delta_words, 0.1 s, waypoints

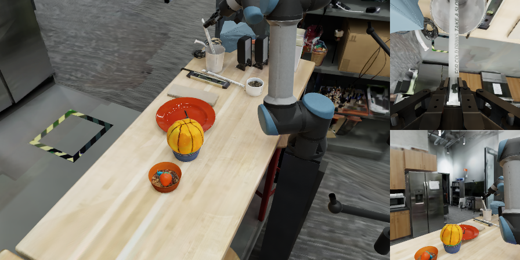R 59 806 1598, -67 71 21, -29 0 -96, 12. Camera 1051, 0 68 73, 100 0 0

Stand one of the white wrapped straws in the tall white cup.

R right 1 down 8 near 1 tipaway 0 open 18
